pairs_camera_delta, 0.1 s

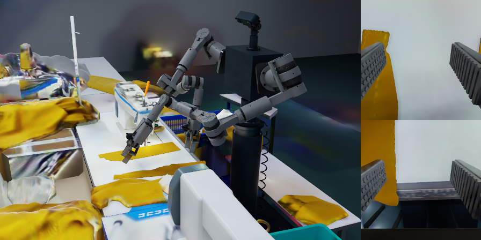R 44 138 1902, -15 97 21, -28 -25 93, 65. L -254 172 1798, -56 81 17, -20 -33 92, 64. Camera 838, 0 -94 -34

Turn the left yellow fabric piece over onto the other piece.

R: position x=+21 y=+5 z=-23 rotation rx=-0.8 ry=+0.6 rz=-0.2 grip=+11 | L: position x=+7 y=+7 z=-28 rotation rx=+0.3 ry=-6.2 rz=-1.8 grip=+13
